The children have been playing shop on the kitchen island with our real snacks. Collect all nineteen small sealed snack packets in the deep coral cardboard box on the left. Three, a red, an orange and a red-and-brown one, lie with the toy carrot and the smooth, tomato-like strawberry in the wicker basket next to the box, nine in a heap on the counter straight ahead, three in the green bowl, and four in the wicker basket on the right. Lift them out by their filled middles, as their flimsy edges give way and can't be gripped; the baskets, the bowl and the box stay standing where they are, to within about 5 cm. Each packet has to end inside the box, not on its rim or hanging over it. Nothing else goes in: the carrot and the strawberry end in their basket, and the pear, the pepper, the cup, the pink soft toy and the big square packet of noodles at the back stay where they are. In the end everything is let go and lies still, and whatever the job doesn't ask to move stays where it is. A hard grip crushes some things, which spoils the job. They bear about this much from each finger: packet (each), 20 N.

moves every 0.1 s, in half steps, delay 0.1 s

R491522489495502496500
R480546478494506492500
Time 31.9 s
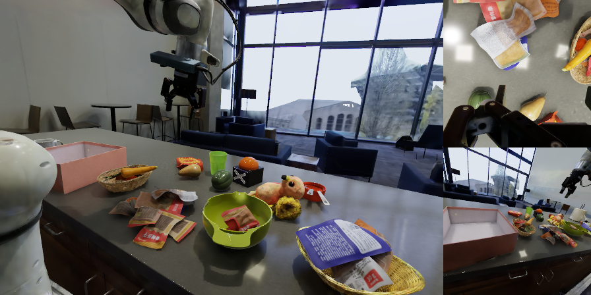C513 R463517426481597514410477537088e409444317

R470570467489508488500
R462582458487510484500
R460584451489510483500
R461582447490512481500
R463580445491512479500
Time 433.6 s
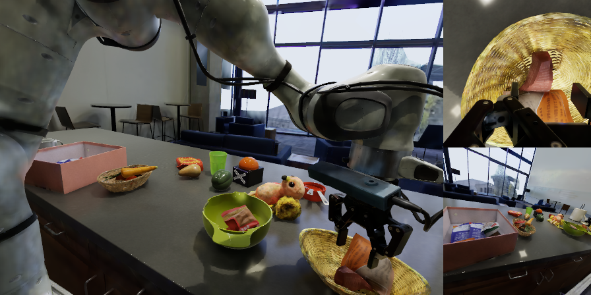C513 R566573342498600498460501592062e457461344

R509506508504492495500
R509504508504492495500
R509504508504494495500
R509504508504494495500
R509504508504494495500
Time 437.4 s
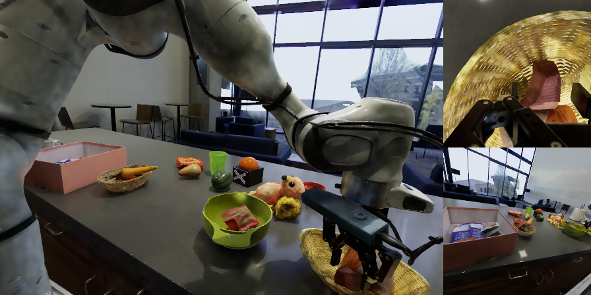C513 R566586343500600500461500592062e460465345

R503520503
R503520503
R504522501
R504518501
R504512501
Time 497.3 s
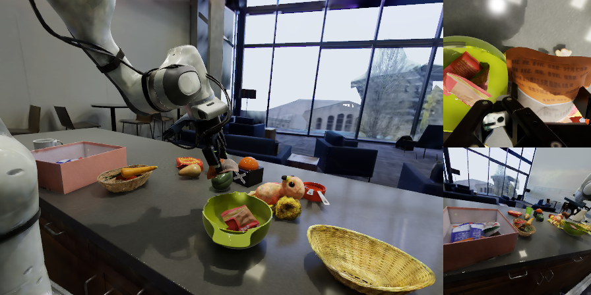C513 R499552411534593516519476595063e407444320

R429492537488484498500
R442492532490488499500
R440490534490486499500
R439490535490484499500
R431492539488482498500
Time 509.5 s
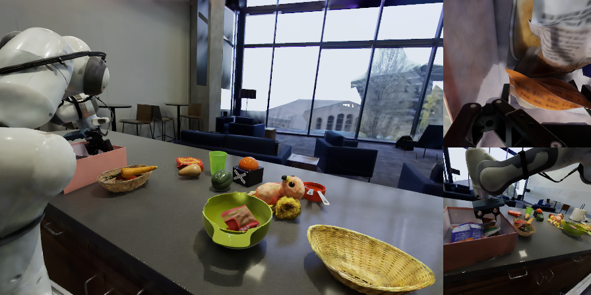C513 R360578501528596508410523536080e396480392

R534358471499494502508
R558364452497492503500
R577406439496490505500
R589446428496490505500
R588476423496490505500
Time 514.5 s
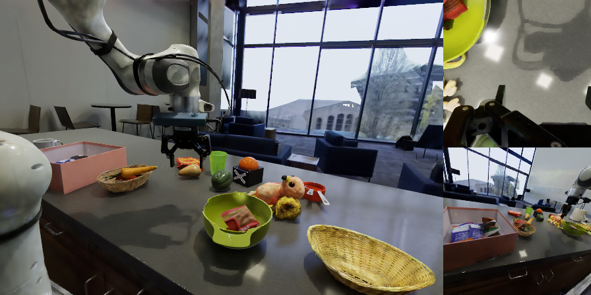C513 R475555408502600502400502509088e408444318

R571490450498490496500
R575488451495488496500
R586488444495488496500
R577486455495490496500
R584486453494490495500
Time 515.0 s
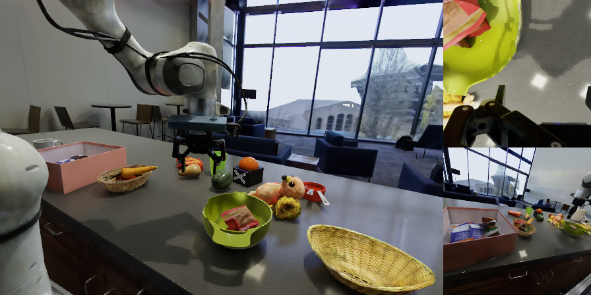C513 R485556398499600503400499507088e409444317

R590488452494488495500
R595490449492488494500
R590492455492490494500
R583492460492490494500
R575492466491490495500
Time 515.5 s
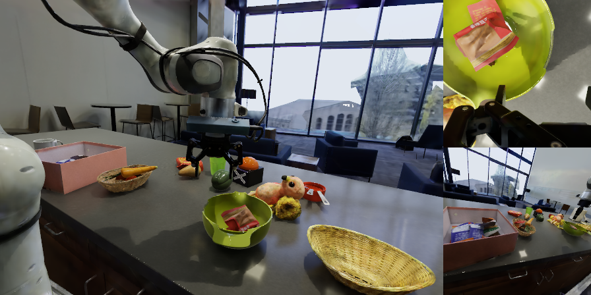C513 R496555390498600504400497504088e411444317

R568492471490492494500
R563492475491492492500
R558492478491492492500
R554492480492492494500
R552492481492492494500
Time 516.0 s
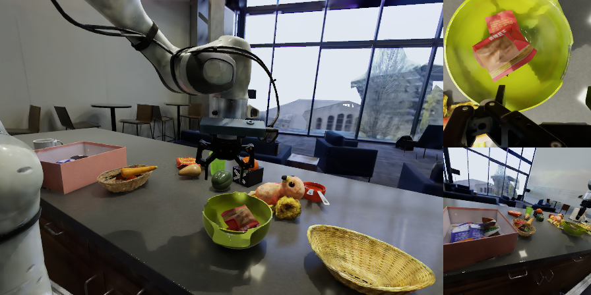C513 R501555385497600503400497503088e413444318

R549490481492494494500
R548490483492494494500
R547490485492494494500
R542492488492494494500
R537492490492494494500
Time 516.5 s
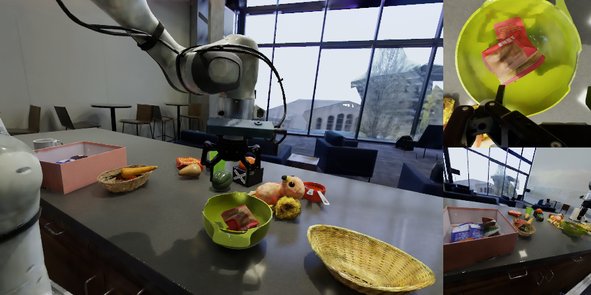C513 R505555383497600503400497503088e415444319

R534492494492494494500
R531492494492494494500
R531492494494494492500
R531490494494494492500
R527492496492494494500
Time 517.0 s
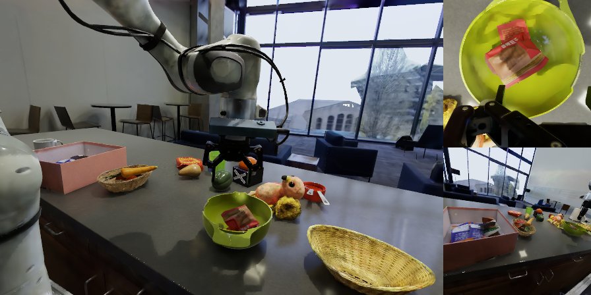C513 R506555382498600502400498502088e415444320

R520496498494496495500
R510498501
hold
hold
hold
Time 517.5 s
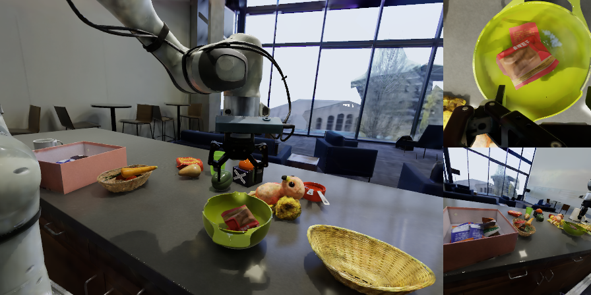C513 R509554382500600499400500499088e416444322

hold
hold
hold
hold
hold
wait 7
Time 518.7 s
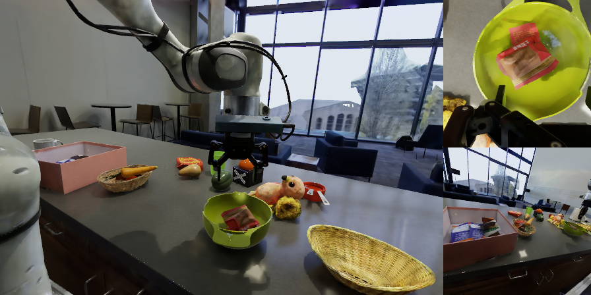C513 R509554382500600499400500499088e416444322

R497502500
R497504500
R504508495507486504500
R508514491512472507500
R514520486518458510500
R517524489524452512500
R519528493527450512500
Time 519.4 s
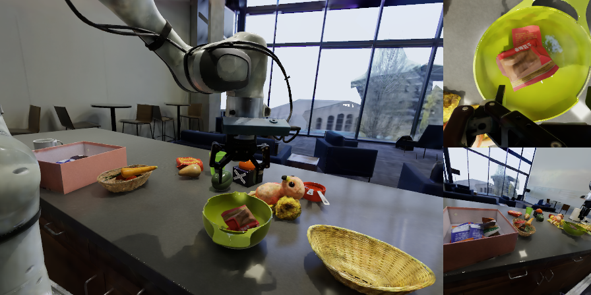C513 R510555379496600504401497484088e417444321

R521530497528450510500
R523532504528448508500
R526532506527448505500
R526534509523460501500
R528532513517472499500
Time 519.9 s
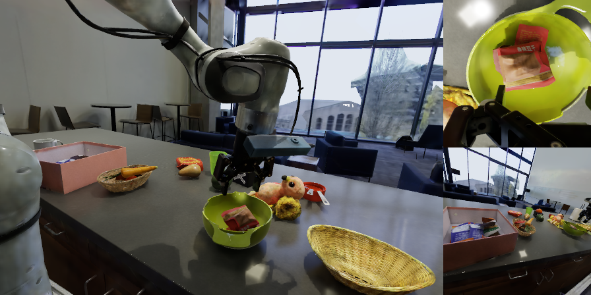C513 R511560376487598516411496455088e420444322

R527530515513482497500
R528528516510488498500
R527526515508490496500
R528524513508492496500
R528524513508492496500
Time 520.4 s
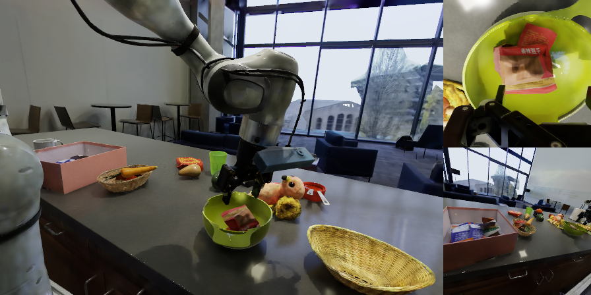C513 R511564376485597519415497447088e423445325

R527520512508494496500
R527514512505496497500
R527508512505498497500
R527506512505498497500
R525504513505500497500
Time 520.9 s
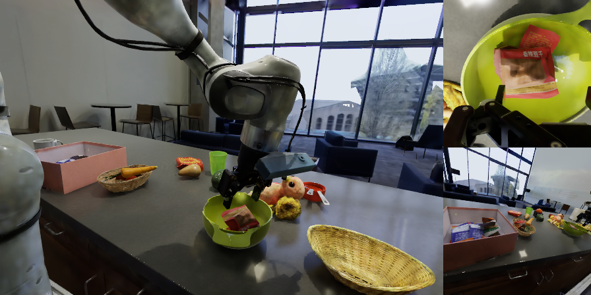C513 R512566376484597519416497445088e424445327

R524504512505500497500
R521504510
R515504504
R509504502
hold
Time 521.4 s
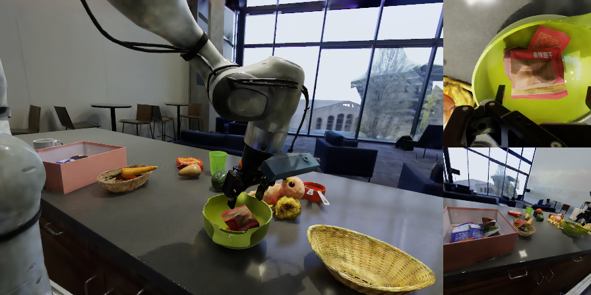C513 R515566378485597521416499445088e425445328

hold
hold
R497498500
R497498500
R497498500
R497498500
R497498500
R497498500
R497498500
R497498500
R497498500
R497498500
R497498500
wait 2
R496500499
R496502499
R496502499
R493508499
R493512499501502498500
R492516501501502496500
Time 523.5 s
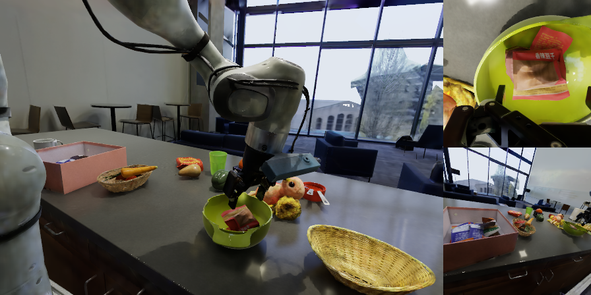C513 R515567378485597522416499445088e426445328

R493518502502502494500
R493520505502502494500
R495520506504502495500
R495520509504502495500
R496520507505500494500
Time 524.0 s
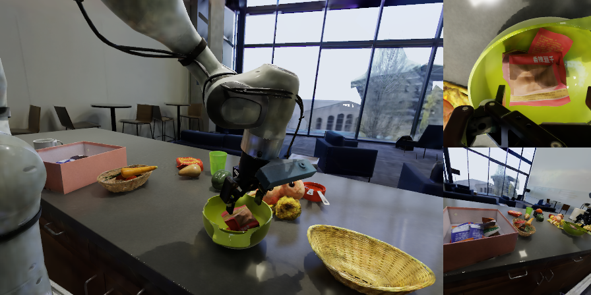C513 R514570378488597523415502447088e425445328

R496520507504500493500
R496522507504500493500
R498522509502500494500
R498520509502500494500
R501520508
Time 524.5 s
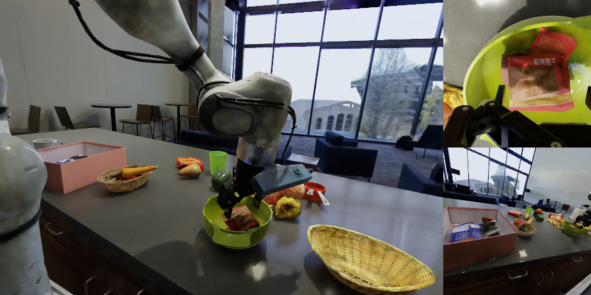C513 R513574379491596525414505449088e425445328

R501522508
R502524507
R504526508
R505530507
R506530508498498496500
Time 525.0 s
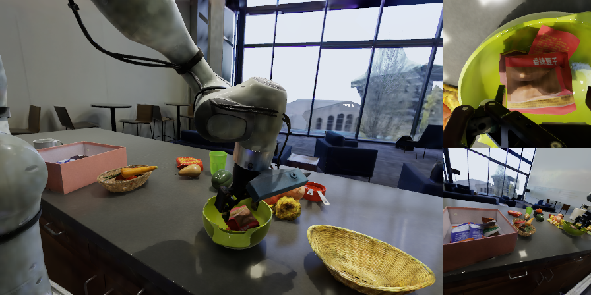C513 R512576380492596527414507449088e426445329

R506532508
R506526505
R506526505
R506526505
R508528506
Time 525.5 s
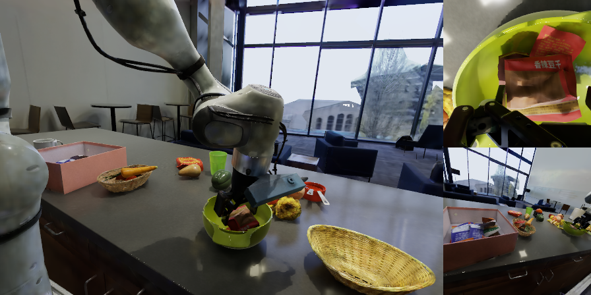C513 R512579381493596527414507449088e427446332

R506524505
R507520504
R507514504
R509510502
R509510502
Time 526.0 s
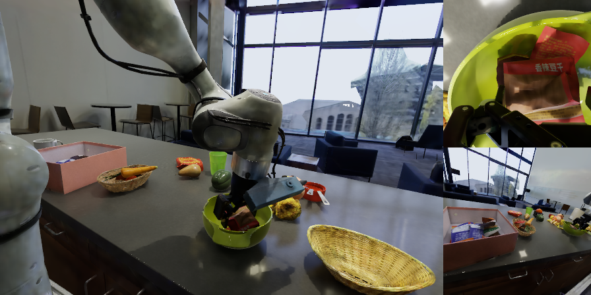C513 R512581381493596526414507449088e428446334

R509510502
R506508502
R506506502
R506504502
R506500502
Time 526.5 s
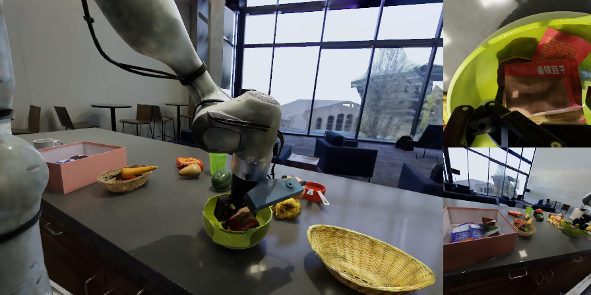C513 R512582381493596526415508448088e429446335

R504498501
R504496501
R503496500
hold
hold
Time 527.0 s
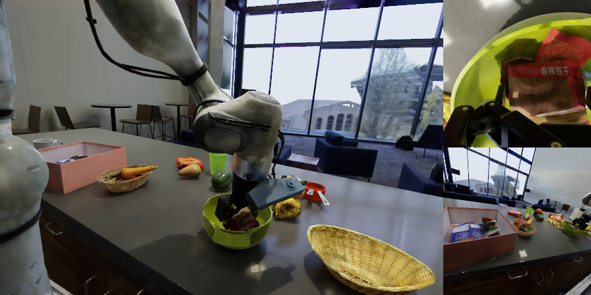C513 R513582381494596526415508448088e429446335

hold
hold
R497500497502500501485
R497500497502500501485
R497500497502500501487
hold
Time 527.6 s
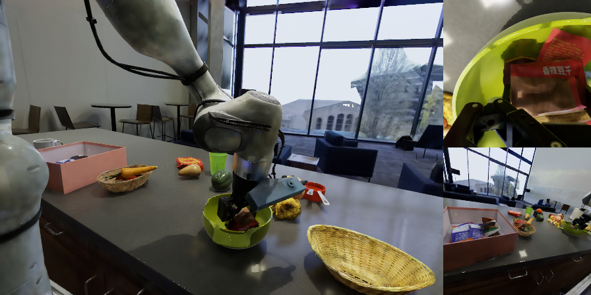C513 R513582382494596526415508448073e429446335

R497500497
R497500497
R497500497
hold
hold
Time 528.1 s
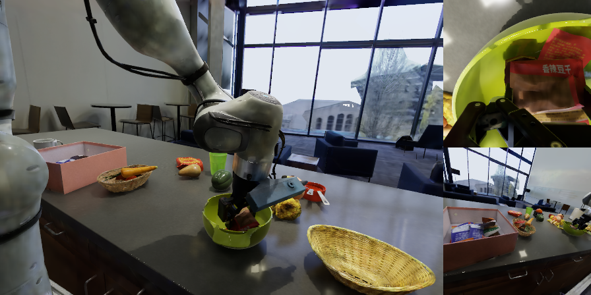C513 R513582381493596526415508448073e429446335

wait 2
R498500499500500500506
R498500499500500500506
R500500500500500500505
hold
R500500500500500500493
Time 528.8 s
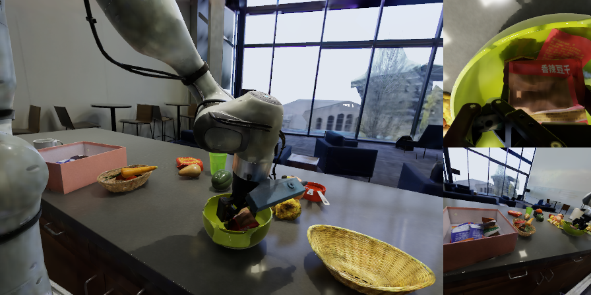C513 R513582381493596526415508448079e429446335

R500500500500500500493
R500500500500500500494
hold
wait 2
R499500502500500500505
R499500502500500500505
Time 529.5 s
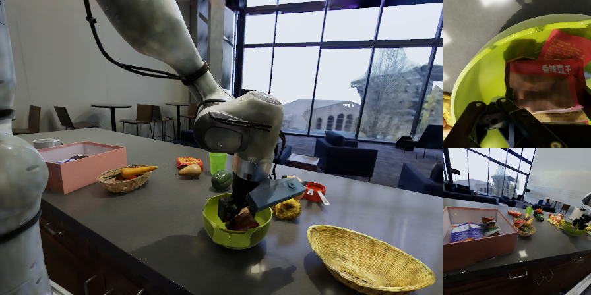C513 R513582381493596526415508448073e429446335

hold
hold
R499500502500500500494
R499500502500500500494
R499500502500500500495
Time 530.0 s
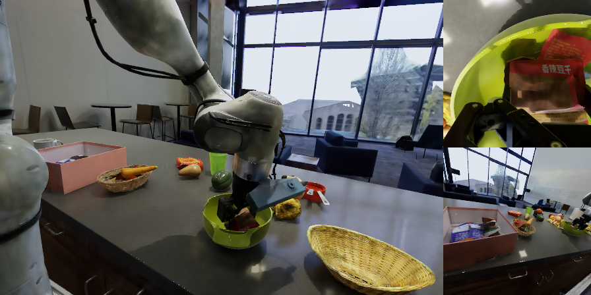C513 R513582381493596526415508448071e429446335

hold
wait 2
R500500500500500500506
R500500500500500500506
R500500500500500500505
hold
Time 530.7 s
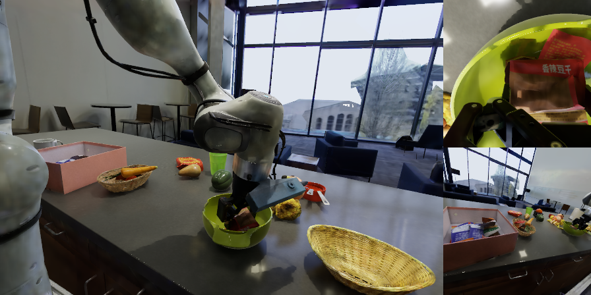C513 R513582381493596526415508448077e429446335

R500500500500500500493
R500500500500500500493
R500500500500500500494
hold
hold
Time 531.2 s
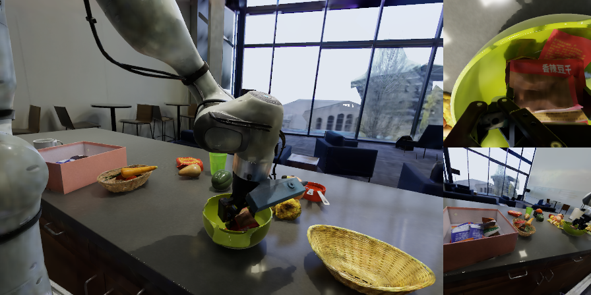C513 R513582381493596526415508448071e429446335

hold
R500500500500500500506
R500500500500500500506
R500500500500500500505
hold
R500500500500500500493
R500500500500500500493
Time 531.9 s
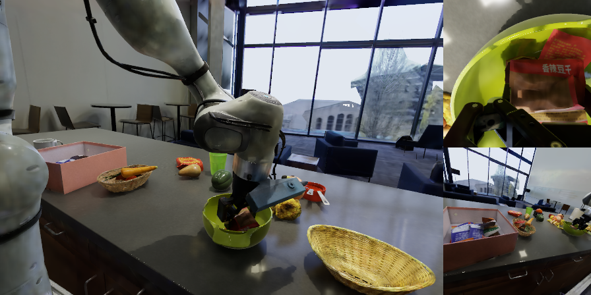C513 R513582381493596526415508448075e429446335

R500500500500500500495
hold
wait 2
R500500500500500500506
R500500500500500500506
R500500500500500500505
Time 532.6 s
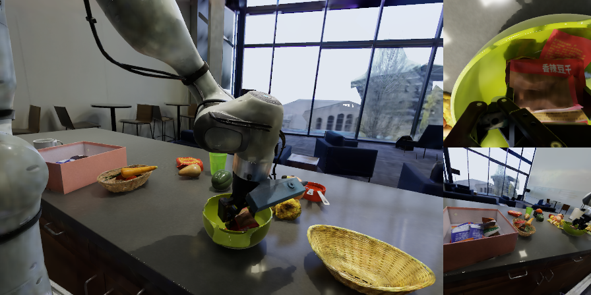C513 R513582381493596526415508448076e429446335

hold
R500500500500500500493
R500500500500500500493
R500500500500500500494
hold
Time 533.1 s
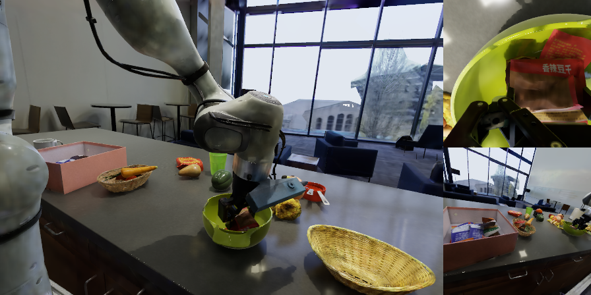C513 R513582381493596526415508448070e428446334

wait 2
R500476500
R500452500
R500414500
R501380498
R505354497
R505342491
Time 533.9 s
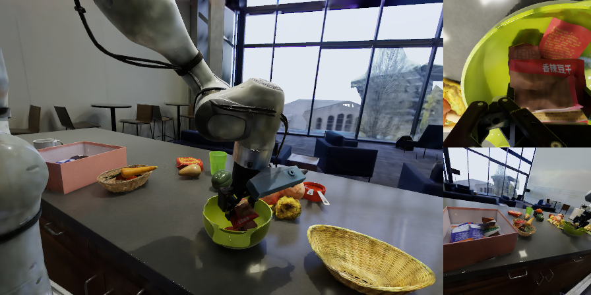C513 R512571383492596526416507447070e424445328

R505380488
R505426488
R502468488494504498500
R505492488491504498500
R506500490491504498500
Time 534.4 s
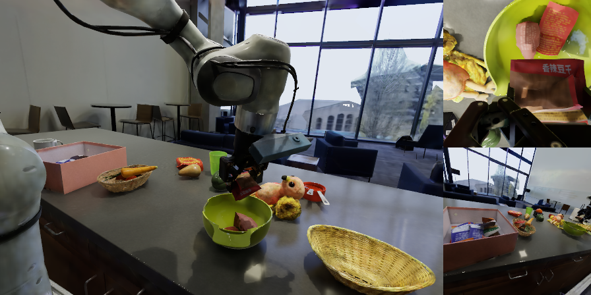C513 R512556383492595529416509447070e418444318

R506500490491504498500
R506500490493504499500
R505498494
R504498495
R504498498
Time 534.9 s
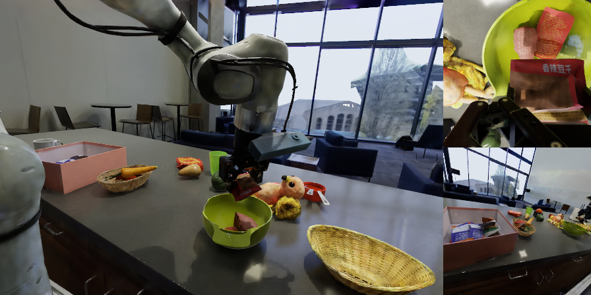C513 R512556381493596526415508449070e418444318

R503498500
R503498503
R503498503
hold
hold
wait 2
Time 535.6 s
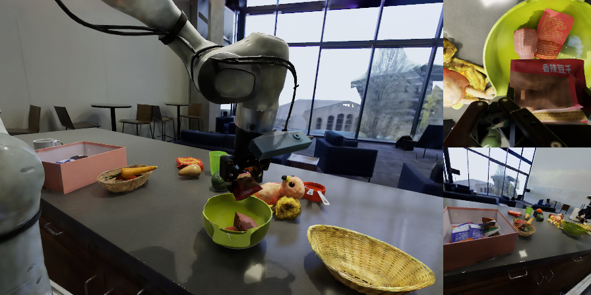C513 R513556381493596526414508449070e418444318

hold
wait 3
R479488516502502501500
R459478531500504503500
R436474545502508504500
R419474553502510504500
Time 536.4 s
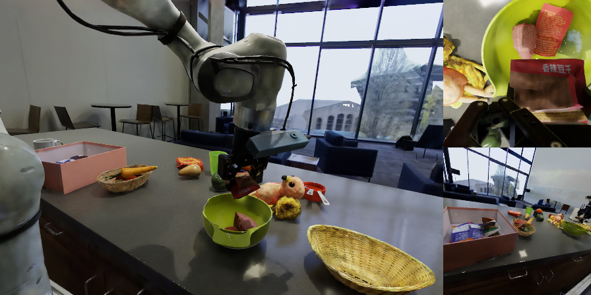C513 R510555385492597525413506450070e417444318

R411478550503510503500
R405486548503510503500
R400492547503510503500
R400496547502510501500
R423498532503508500500
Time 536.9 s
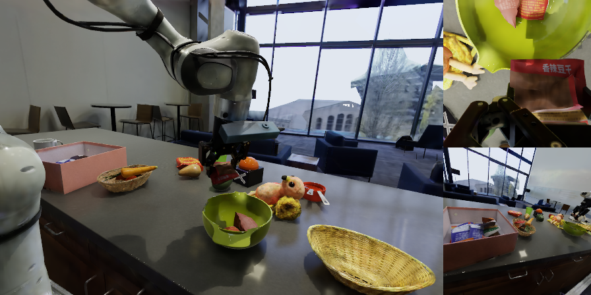C513 R495552396490596524410502456070e412444315

R426500535503508500500
R427502538504510498500
R419502547504512498500
R433502540504510498500
R428502542506510500500
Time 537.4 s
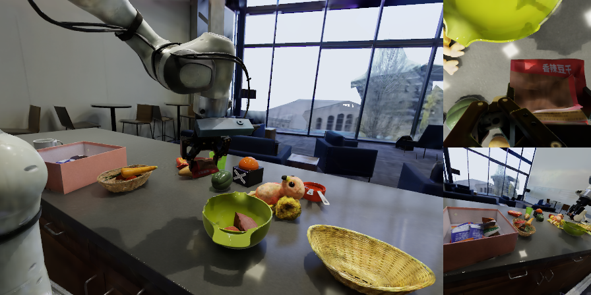C513 R482551404490597523408500460070e408445312

R427502543507512501500
R418502551507512501500
R430502543509510502500
R427502543509510502500
R425502546509512502500
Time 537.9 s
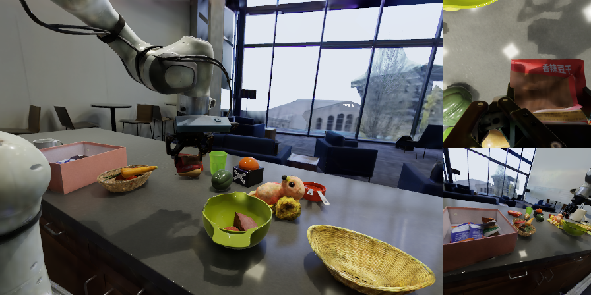C513 R471551412490597522407499464070e406445311

R417502553507514504500
R430502543507512504500
R428502542507512504500
R427502543507512504500
R419502550507514504500
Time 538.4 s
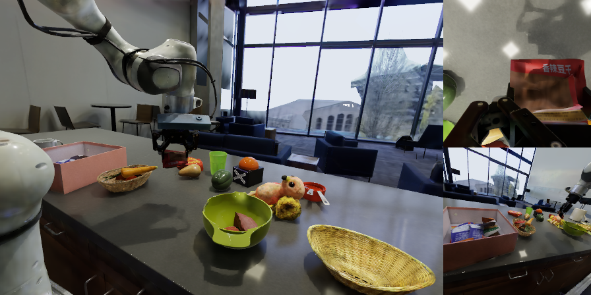C513 R459551420489597522405497469070e405445312

R433502540507510504500
R433504543507512504500
R431506544507512504500
R422508552506514505500
R436508543506512505500
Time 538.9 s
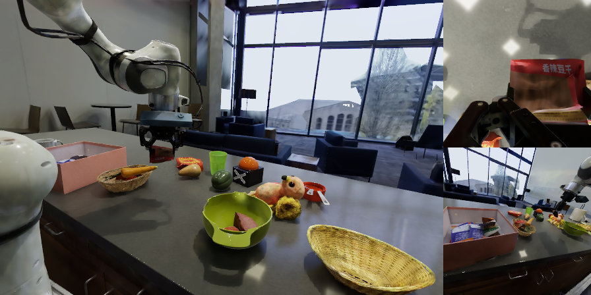C513 R446550429489597524403495475070e404445313

R436508545505512504500
R436506551505512504500
R427504559505512507500
R441504552506510505500
R438504555505512507500
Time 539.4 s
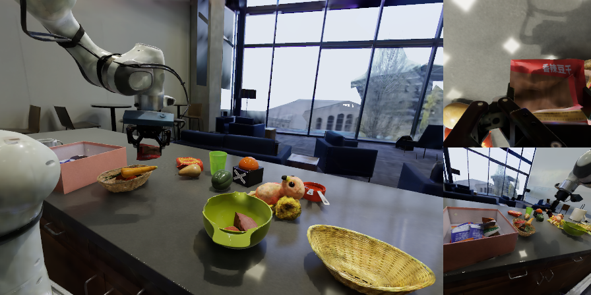C513 R433551436489596524402494480070e404444316

R437504557503512505500
R428502565505514507500
R441502555503510505500
R438502555505510507500
R436502558504512508500
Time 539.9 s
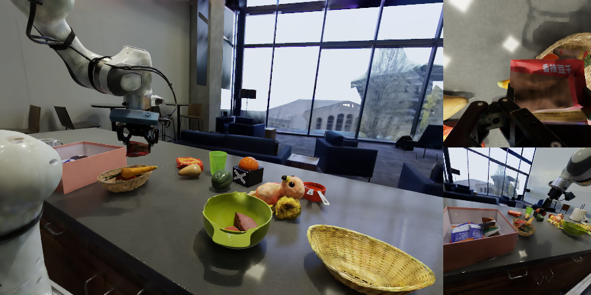C513 R421551444489596524401492485070e404444322

R428502565504514508500
R441502555503512505500
R437504557503512505500
R436504558503512505500
R429504563503512505500
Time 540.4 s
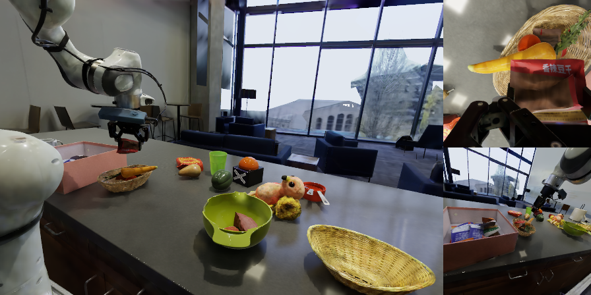C513 R409551453487596525401489491070e405444328

R445504553503510505500
R444504555502510504500
R444504557502510504500
R433504564503512503500
R447504554502508501500
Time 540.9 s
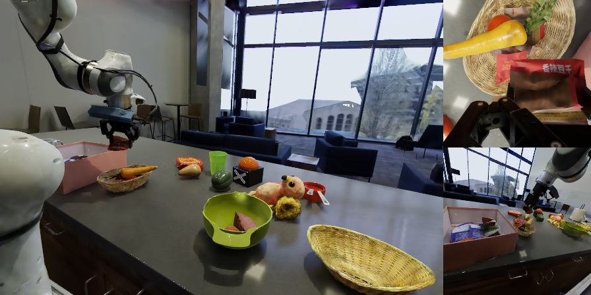C513 R396551461485596525401486497070e405444335

R442506556502508501500
R440506559500510503500
R432504566502512504500
R445506556503510503500
R442506556503510503500
